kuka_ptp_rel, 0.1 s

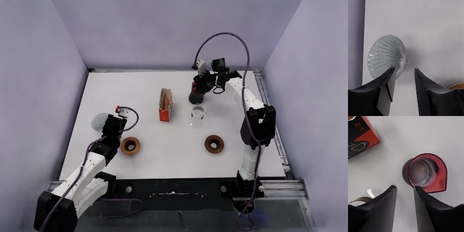R joints 14 114 101 -35 -25 -29, 479 -123 165, 47 57 -68, 79 -62 3, 26. L joints -18 50 23 -4 -26 17, 284 304 126, 88 19 -44, -4 -88 -47, 28. Camera -164 13 953, 51 -1 -86, -1 -100 0

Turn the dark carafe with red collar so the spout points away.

R: PTP_REL {A1 1.29, A2 -0.55, A3 -1.08, A4 1.56, A5 4.02, A6 3.59}
R: GRIP(30.2)
L: PTP_REL {A1 -0.06, A2 0.05, A3 -0.12, A4 0.19, A5 -0.05, A6 -0.02}
L: GRIP(28.6)
